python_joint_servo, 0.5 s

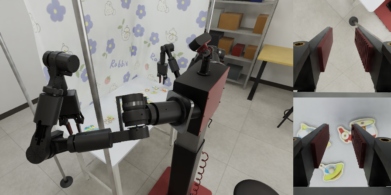R joints -71 85 139 -115 -4 131 63, 464 -506 78, 7 -16 -98, -100 0 -7, 31. L joints 35 32 -99 -112 -108 142 -30, 303 529 341, 3 -2 -100, -71 -71 -1, 31. Camera -304 806 931, 49 -67 -56, -81 -59 0
right.servo_j([-1.234, 1.485, 2.433, -2.010, -0.074, 2.284, 1.094])
right.gripper.move(0.031)
left.servo_j([0.605, 0.559, -1.727, -1.956, -1.878, 2.477, -0.522])
left.gripper.move(0.031)

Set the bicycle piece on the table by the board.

right.servo_j([-1.223, 1.474, 2.436, -2.017, -0.077, 2.295, 1.091])
right.gripper.move(0.032)
left.servo_j([0.648, 0.588, -1.709, -1.921, -1.853, 2.469, -0.537])
left.gripper.move(0.032)
